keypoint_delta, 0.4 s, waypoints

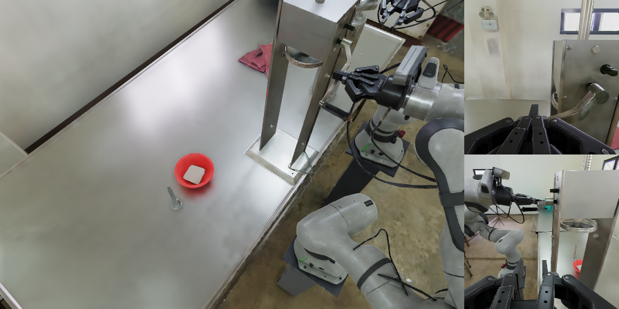R 489 574 830, -61 28 -74, -77 0 64, 30. L 270 539 567, -78 17 60, 61 0 79, 0. Camera 1198, -1 85 52, 100 1 0

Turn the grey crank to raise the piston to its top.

R500500500504500497497500503 L517552520500501500500501500
